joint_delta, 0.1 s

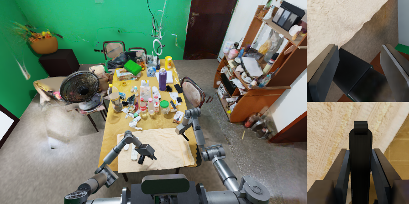R joints 154 -92 -99 -55 9 118 -22, 564 -227 99, 1 1 -100, 54 -84 0, 16. L joints -117 -91 135 -101 -61 98 -40, 350 38 106, -36 -59 -73, -32 -65 69, 34. Camera -63 36 1266, 66 -2 -75, -5 -100 -2

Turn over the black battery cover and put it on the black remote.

R495501501495501500501494 L527529453520381390535501
